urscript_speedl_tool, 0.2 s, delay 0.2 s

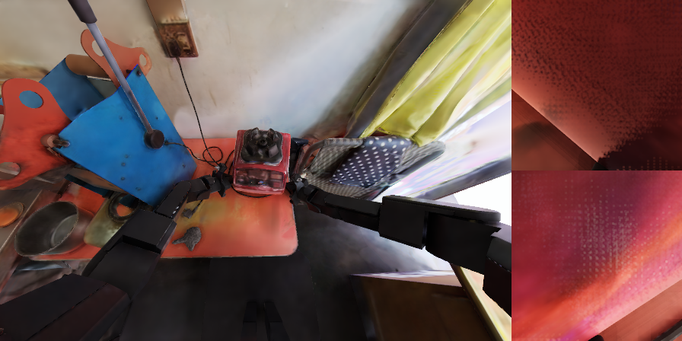R 123 638 299, -64 47 61, 67 -6 74, 0. L -88 636 327, 75 45 50, 59 -8 -81, 0. Base. Camera 1381, 0 86 50, 100 0 0

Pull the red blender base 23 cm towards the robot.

speedl(in_tool([0.002, 0.008, -0.006, 0.03, 0.04, -0.02]), a=5) # right
rq_move(255) # right
speedl(in_tool([0.051, -0.006, 0.031, -0.09, 0.16, 0.02]), a=5) # left
rq_move(255) # left
set_base([0.000, 0.000, 0.00])
